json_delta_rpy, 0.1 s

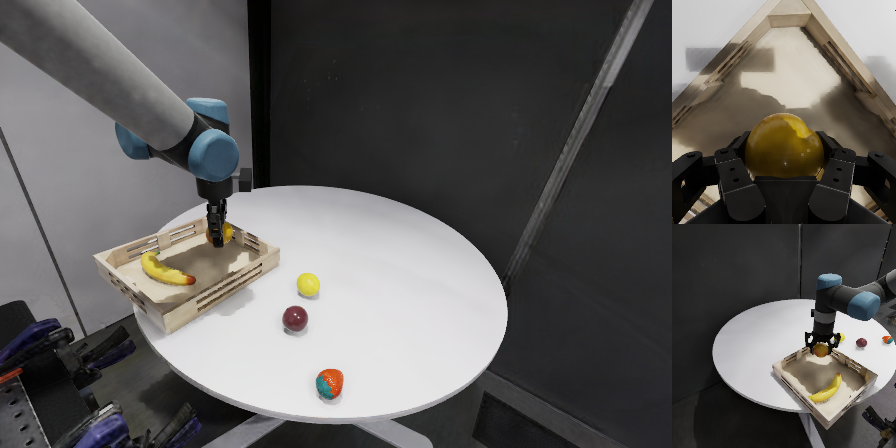R 545 130 93, 0 0 -100, -66 -75 0, 54. Camera 193 -421 472, 75 48 -46, 58 -81 11

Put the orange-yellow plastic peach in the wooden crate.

{"arm": {"position": {"x": 0.2, "y": 0.1, "z": -2.0}, "grip": 0.18}}
